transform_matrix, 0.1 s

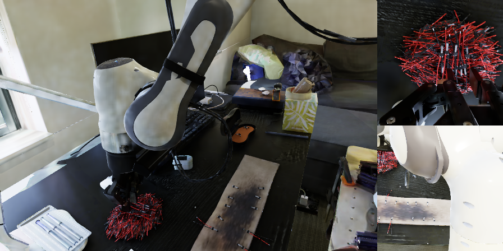R 563 282 53, 6 2 -100, -18 98 1, 26. Camera 158 611 497, 50 -75 -44, -84 -54 -5
matrix: -0.983 -0.177 0.055 0.563 -0.176 0.984 0.022 0.282 -0.058 0.012 -0.998 0.053; gripper: 0.026

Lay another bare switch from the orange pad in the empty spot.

matrix: -0.983 -0.172 0.057 0.565 -0.172 0.985 0.014 0.281 -0.059 0.004 -0.998 0.070
